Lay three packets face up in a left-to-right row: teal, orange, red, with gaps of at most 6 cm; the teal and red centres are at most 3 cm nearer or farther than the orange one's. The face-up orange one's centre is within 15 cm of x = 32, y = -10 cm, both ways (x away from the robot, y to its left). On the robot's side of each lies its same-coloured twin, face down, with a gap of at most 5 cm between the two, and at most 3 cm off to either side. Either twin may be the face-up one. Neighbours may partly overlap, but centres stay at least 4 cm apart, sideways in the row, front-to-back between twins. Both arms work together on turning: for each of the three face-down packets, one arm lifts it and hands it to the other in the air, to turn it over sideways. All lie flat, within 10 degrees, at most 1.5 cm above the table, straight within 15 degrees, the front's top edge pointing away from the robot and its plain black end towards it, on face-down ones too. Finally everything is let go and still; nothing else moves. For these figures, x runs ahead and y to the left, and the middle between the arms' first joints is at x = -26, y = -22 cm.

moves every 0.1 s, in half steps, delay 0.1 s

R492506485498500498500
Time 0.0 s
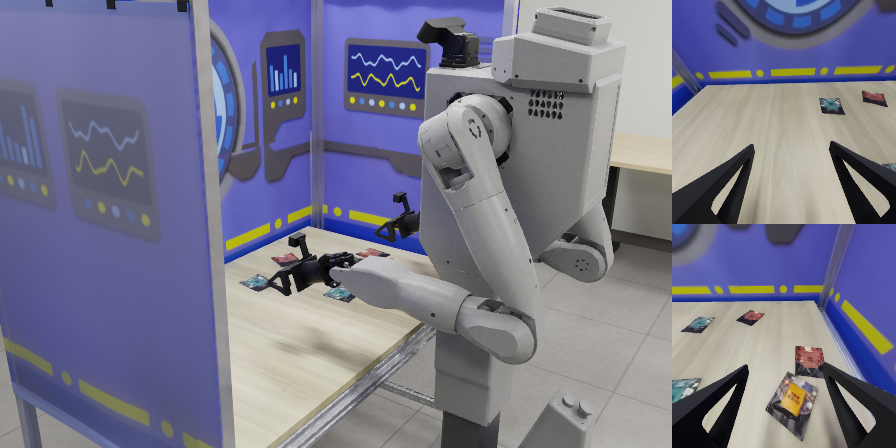C521 R537694754424537554558500582089e664680658 L464689653423535553557500582089e599681568

R488512476497500495500 L499492506
R473520445495498493500 L499490506
R464526427493498491500 L501494504
R452536401488496488500e482500475 L501494504
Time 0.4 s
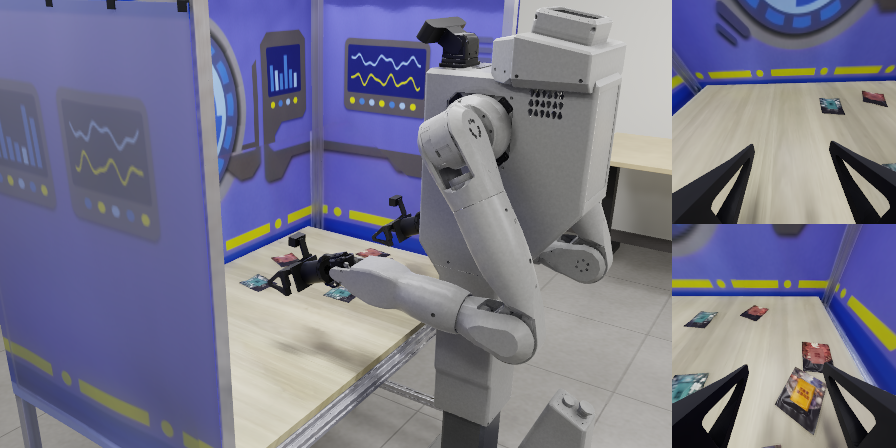C521 R533696746426541553557499582089e663680656 L464689653423535553557500582089e599681568

R448542390489498484500e478500474 L501494504
R466526435493498491500e490504498 L500496502e500500502
R466526437493498491500
R481516470497500491500e490506510 Le500500500
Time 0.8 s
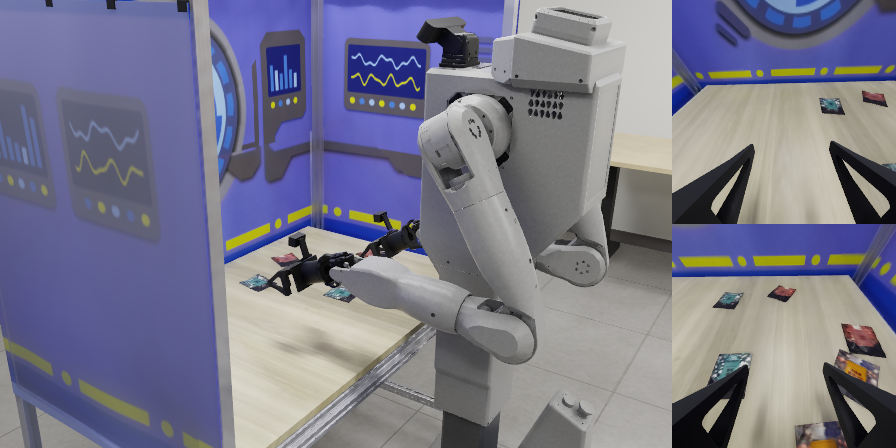C521 R524703726428552547555501583089e661680652 L464689653423535553557500582089e599681568

R488510486e503508529 Le500500500
R497502504e513506541 Le500500500
R506502515e517506543 Le500500500
R502502511e515504543 Le500500500
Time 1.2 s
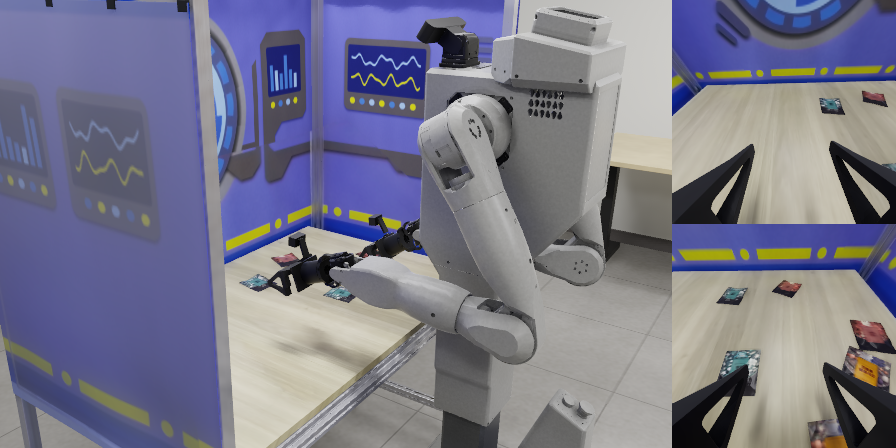C521 R522705721429554545555501584089e660681655 L464689653423535553557500582089e599681568

R501502508e513504541 Le500500500
Re515504545 Le500500500
R475518453497498493500
R475518453497498493500e487508514 Le500500500
